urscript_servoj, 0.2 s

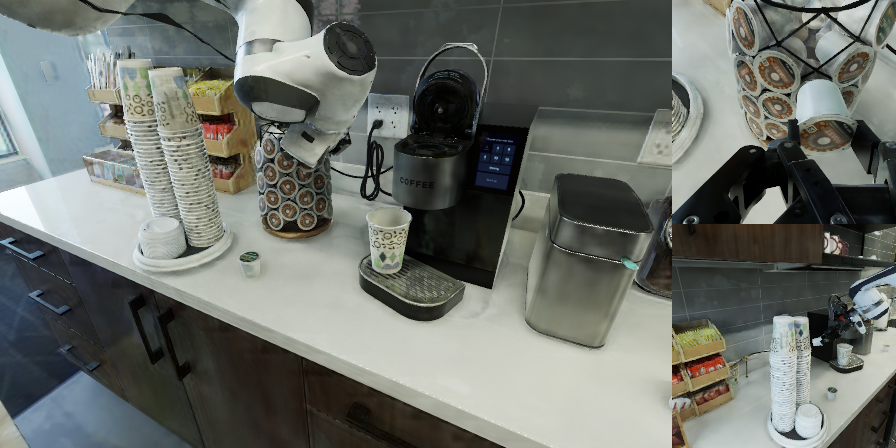R joints -8 17 -13 -98 63 117 76, 712 -79 238, 47 63 -62, 80 -60 0, 43. Camera 167 -546 460, 71 52 -47, 58 -81 -2
servoj([-0.1449, 0.3050, -0.2256, -1.7185, 1.0933, 2.0415, 1.3209])
rq_move(130)

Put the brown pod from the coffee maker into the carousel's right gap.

servoj([-0.1430, 0.2984, -0.2268, -1.7044, 1.0917, 2.0294, 1.3699])
rq_move(247)
